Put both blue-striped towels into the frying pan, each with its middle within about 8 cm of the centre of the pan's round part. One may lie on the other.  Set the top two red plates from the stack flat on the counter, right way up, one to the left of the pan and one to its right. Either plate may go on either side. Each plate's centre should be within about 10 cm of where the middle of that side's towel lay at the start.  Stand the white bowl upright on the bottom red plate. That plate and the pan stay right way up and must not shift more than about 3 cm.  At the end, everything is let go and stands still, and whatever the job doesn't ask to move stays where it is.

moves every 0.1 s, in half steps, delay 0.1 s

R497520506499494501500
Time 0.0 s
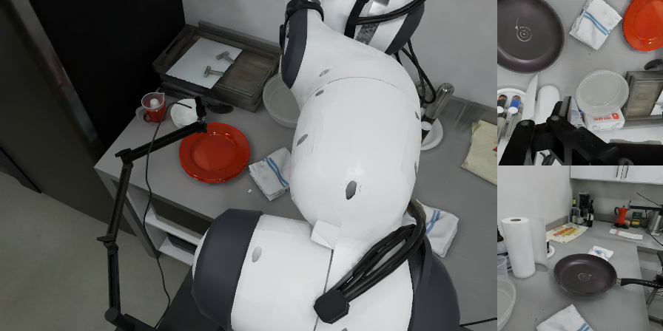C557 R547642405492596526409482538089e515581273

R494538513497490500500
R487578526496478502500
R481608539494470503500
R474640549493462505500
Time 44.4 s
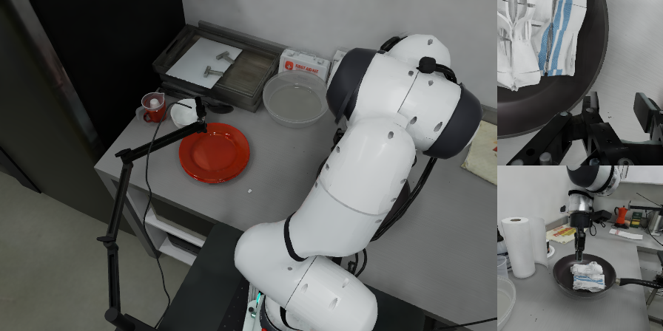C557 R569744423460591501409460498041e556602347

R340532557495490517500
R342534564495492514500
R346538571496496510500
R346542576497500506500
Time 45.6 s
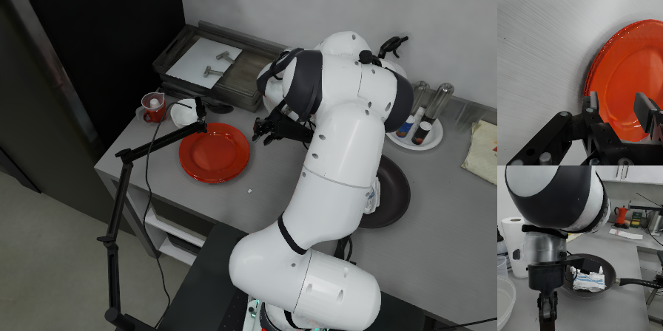C557 R511756443451587495414451489041e542615363

R503504514497506500500
R503504511
R502504507
R501504501
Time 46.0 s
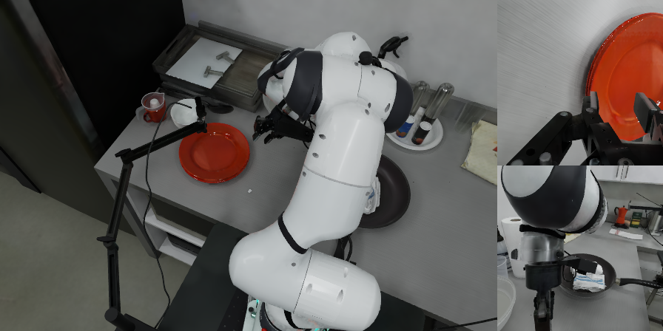C557 R511756445451587496413451492041e542616364

hold
hold
R500498497
R500496497
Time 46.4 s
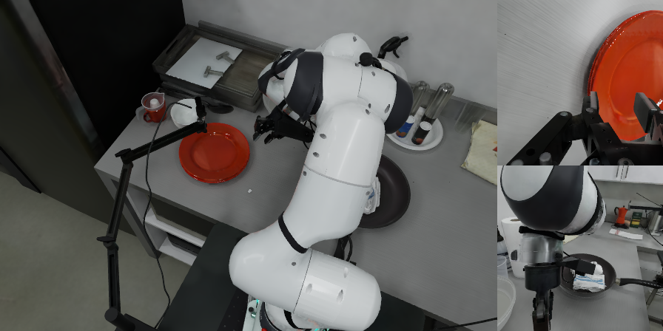C557 R511757445451587496413451493041e543616364

R500496497
R500498497
R500498497
R500498497
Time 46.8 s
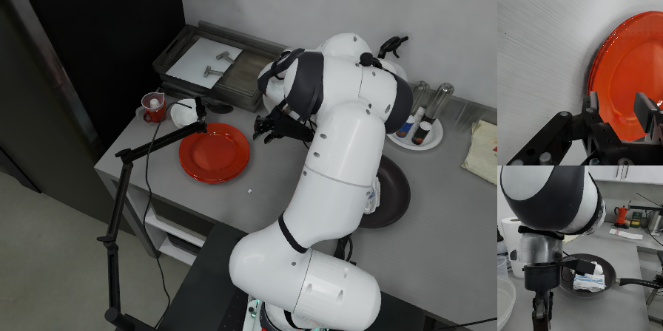C557 R511756445451587496413451492041e543616364

hold
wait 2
R493514507
R488530516
R477554528
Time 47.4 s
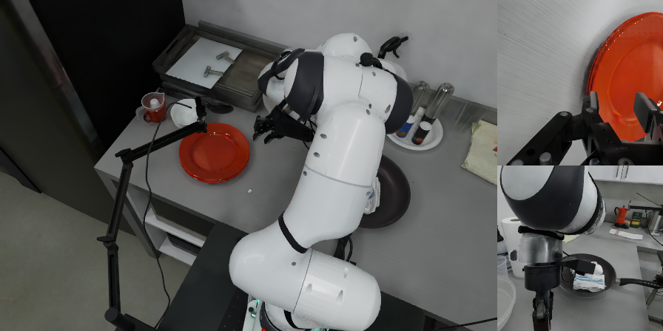C557 R511757445451587495413451492041e543617365

R469578540
R468582544
R464592548
R464596551
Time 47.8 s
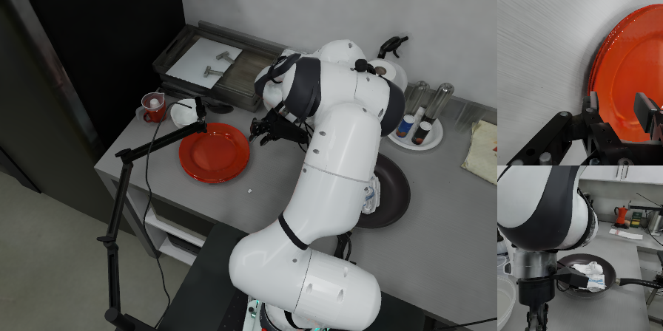C557 R507764448450586494414449492041e543624369

R474582544
R476576535
R477572525504502496500
R482560519504502496500
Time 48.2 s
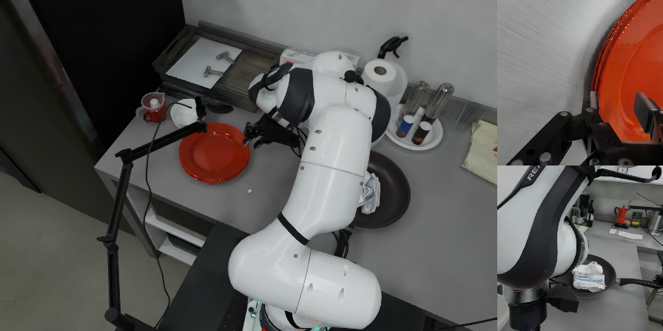C557 R502774452449586494415448492041e541634373

R484552515504502496500
R488542513504502496500
R489534512504502496500
R492530512504500496500
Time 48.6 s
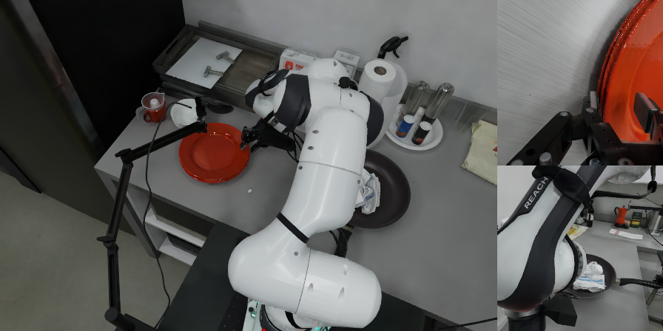C557 R500780453448585494415448493041e540639375

R492526512504500496500
R491526510505500494500
R492526509504500493500
R493524507503500494500
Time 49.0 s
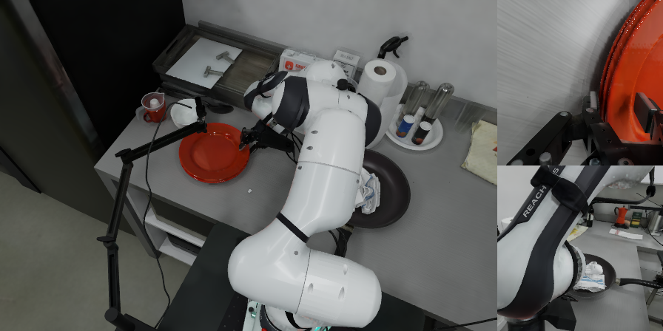C557 R499782453448585494415448493041e539641375

R496520507503500494500
R502520507503502494494
R506518508503502494494
R507518507503502494489
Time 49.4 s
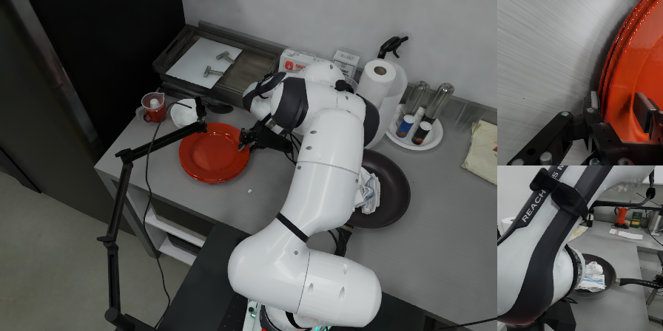C557 R498782453449586494415448493037e539642376

R509518505503500494493
R509516505503500494488
R509514505503500494493
R510514504504500496488
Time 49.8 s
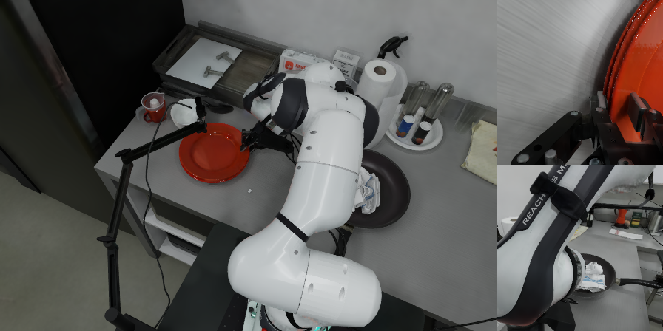C557 R499783454449586495414449493024e539643376

R510514504503500497493
R509516502503500497486
R509516502503500497487
R510516501503500497479
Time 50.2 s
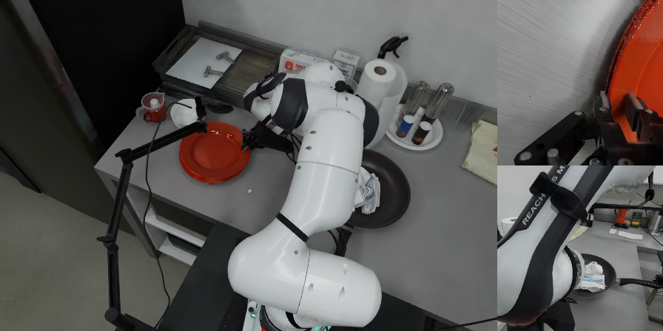C557 R499783454449586495414449493021e539643376

R510516501503500497479
R514504502503500497479
R516494504
R518478501503500500490
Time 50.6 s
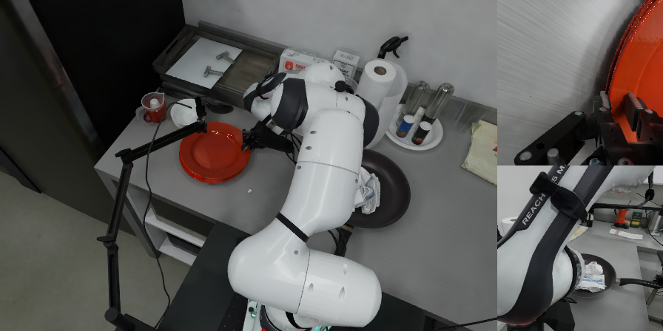C557 R499783454449586495414449493021e539643376

R521464495502500504490
R521450489499500510490
R518436481498498517490
R509442478499498516490
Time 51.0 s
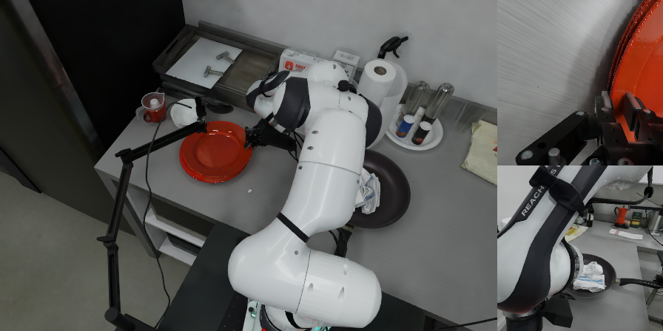C557 R502781456448585496415448493017e540642375

R503454479501498511484
R493464478500496508488
R488472478500496506489
R485474478500496506489
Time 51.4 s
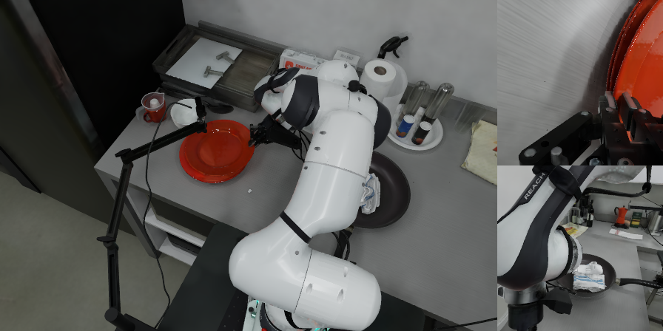C557 R504777456445584496417445494011e544640374

R485474478500496506490
R488476481500496506490
R492482482
R498490487
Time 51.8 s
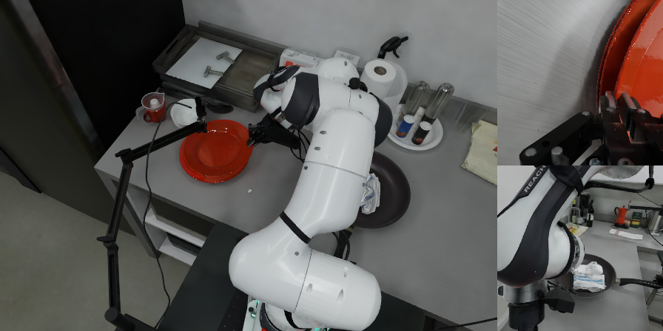C557 R502775454444583496418444493010e544638373

R501498493
R503504497
R501506501
R500506503
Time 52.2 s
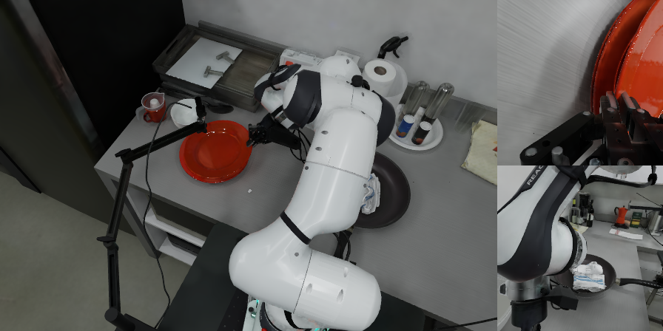C557 R502773453443582495418443492009e544636373

R502506504
R502506504
R502506504
R502506504
R502506504
R502506504
R500498503498500509491
R500490500498500517491
R499478499497500533491
R499468501498502544492
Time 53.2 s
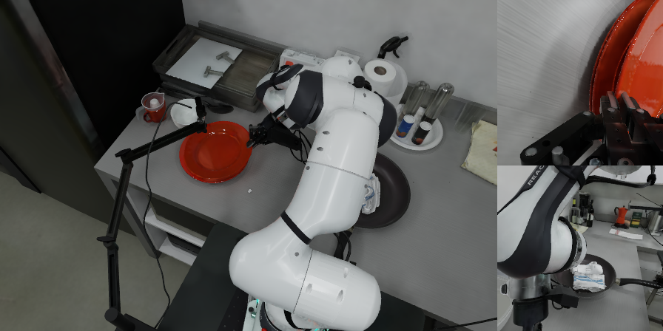C557 R502773451440580493421440492008e546637372

R500448503497504551493
R500434506498504555494
R500404506500504541495
R500378506501504525500
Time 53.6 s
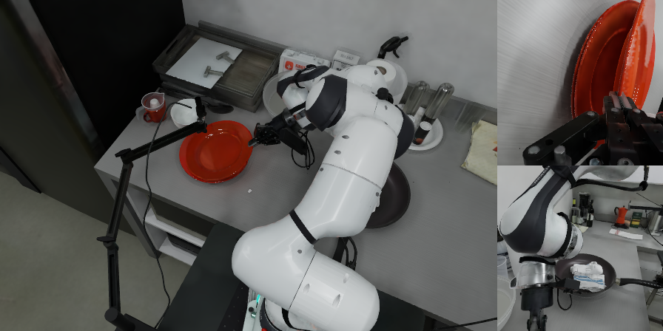C557 R503766449423563492437423495002e555639369

R520360496502506510500
R536342479500508500500
R569336454498514490500
R596336436497520486500
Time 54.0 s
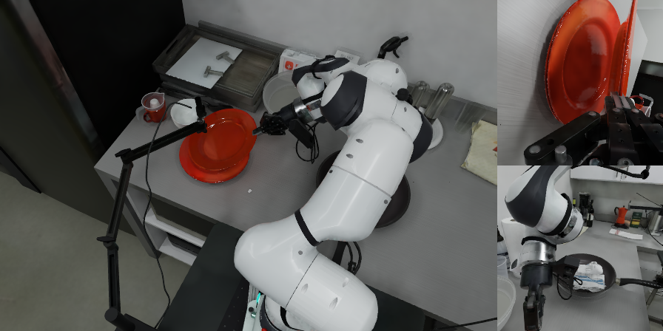C557 R507751450418558496443418495001e561632364

R617346420495526482500
R623354409492530482499
R627372402492540482499
R628388398491546483499
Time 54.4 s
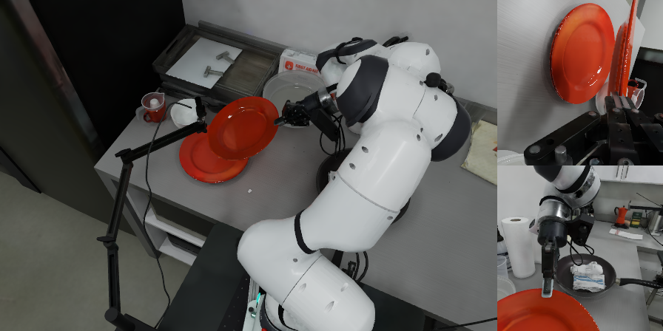C557 R525731443422563505437422501001e562611351

R635410393491556486499
R639426392491564486499
R644446390492572488499
R642458389495576490499
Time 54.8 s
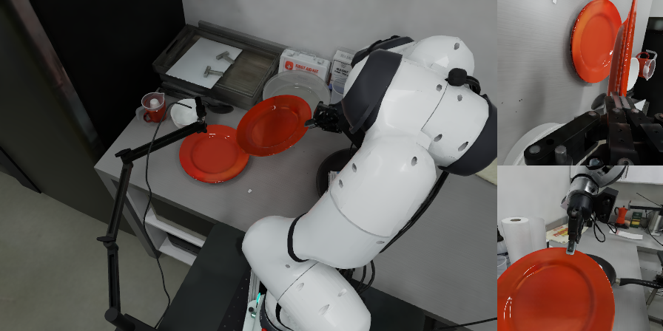C557 R548719430429566523437425520001e559595335

R642470389497580492499
R642476389497582494499
R642480389497582494499
R642480392497582494499
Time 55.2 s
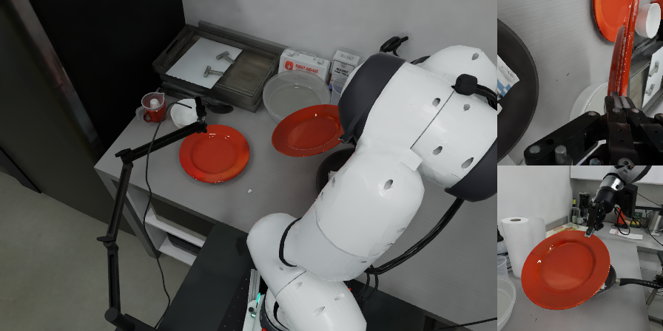C557 R571717415445568548449427545001e554587322

R642478394498582496499
R642478397498582496499
R644478398498582496499
R647478398500582497499
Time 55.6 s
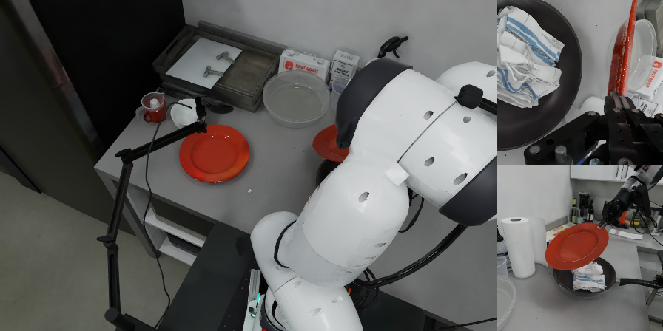C557 R594717399470569566472428563001e550583315

R645488400500580497499
R647496401499580499500
R644518401499578499499
R641536404497574500499
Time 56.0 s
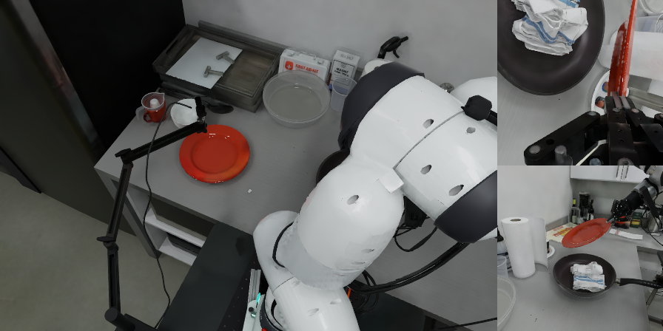C557 R617718384500570572500428570001e551583311

R632570412497566500499
R632596420496560502499
R624624429493552502499
R617646437493548502499
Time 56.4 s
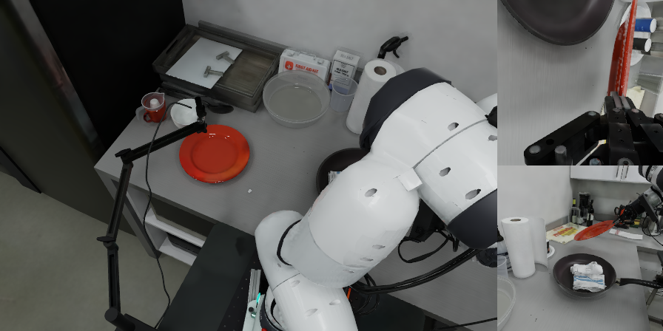C557 R634727369524570567524429566001e559587311

R606656443492540503500
R595660446490536505499
R569646454487526505500
R546632464486518506500
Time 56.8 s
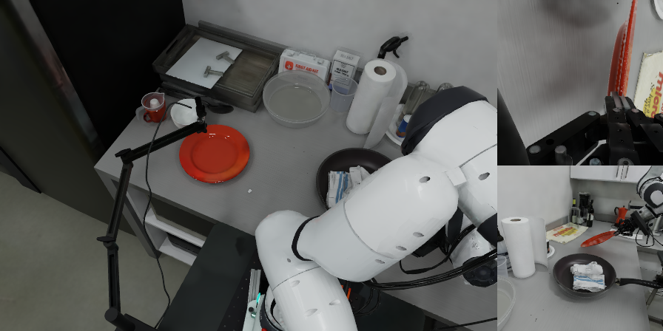C557 R647748359535573559539431562001e575599316

R523618472483510506500
R509606476483506506500
R500600479482504508499
R493602478479502511500
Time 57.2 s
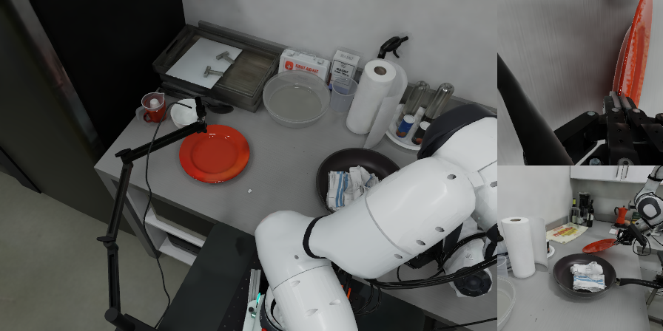C557 R649764354536576554543435563003e585610319

R493596480478502512500
R495590485478502512500
R498582487479502511495
R498576490481504512494
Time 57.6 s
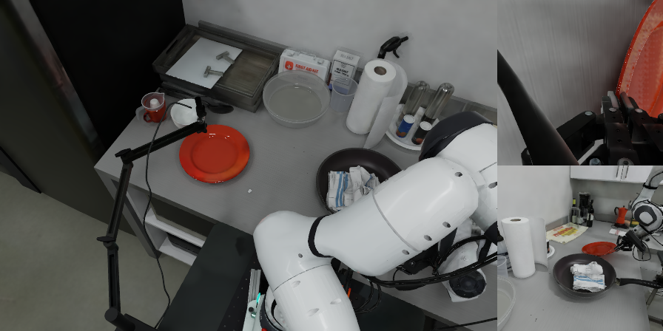C557 R648775352533581549545441567007e589617322

R500560492485504511493
R500544494486504509493
R500530494490504508522
R498522496490506508521
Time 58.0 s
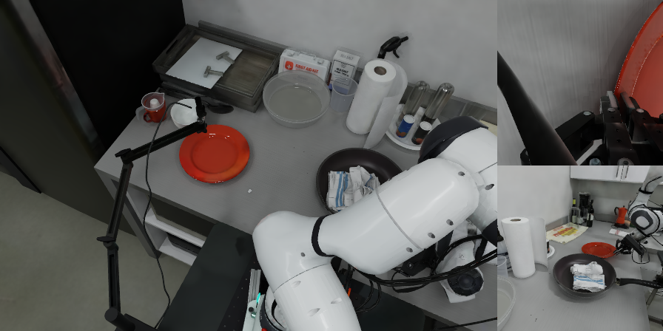C557 R648781351531583546546445570009e591622324

R498518496492506506521
R501512499495506506511
R501506501496504504500
hold
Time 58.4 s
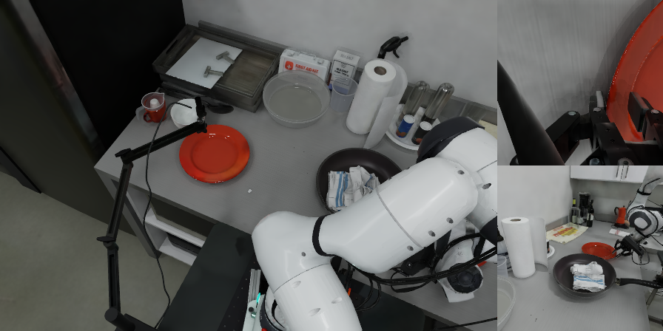C557 R648783351530585543548448571030e591624326

hold
hold
R498500496
hold
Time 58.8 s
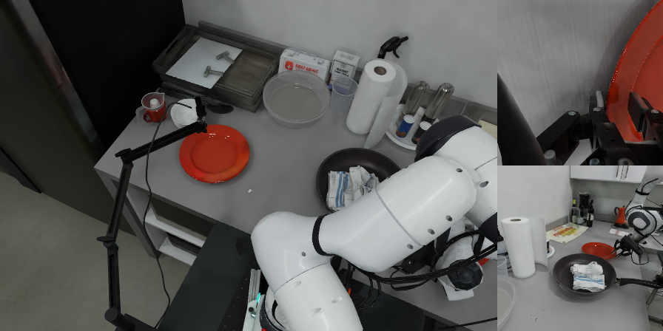C557 R648783351530586541549449570030e591624327

hold
hold
hold
hold
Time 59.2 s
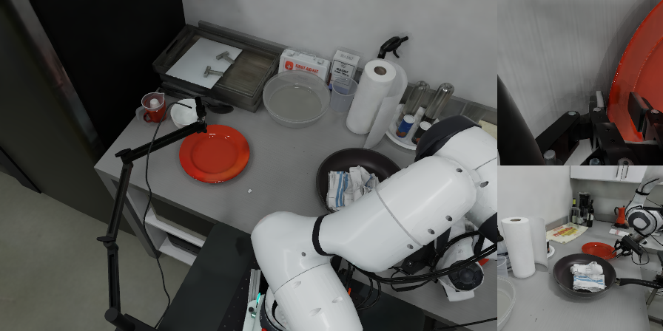C557 R648783350529586541549449571030e591624327

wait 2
R493484493
R487470485503500500500
R481430482507498495500
R475392483514498491500
R460346502523488486500
R443316518529480480500
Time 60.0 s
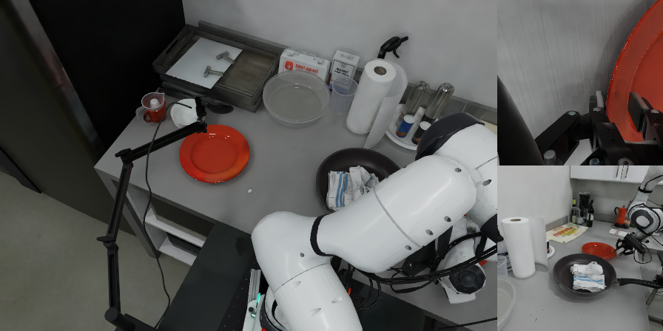C557 R646778349530585543548447570030e589619325

R418324555527462482500
R398340583525448485500
R382378614517434491500
R377410634510426492500
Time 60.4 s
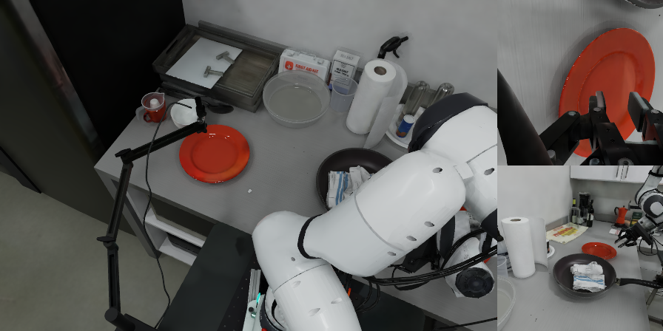C557 R638758357525577559532436570030e579604320

R372434643506422497500
R371448645504422498500
R368458636503422500500
R367464628503424500500
